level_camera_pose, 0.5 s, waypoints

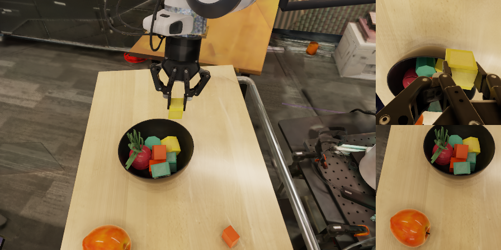R -27 448 462, -12 94 -31, 99 12 -2, 33. Camera 552, 0 75 66, 100 0 0
R493612366488594469599512498033

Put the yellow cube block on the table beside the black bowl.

R497611367490595471600510498000
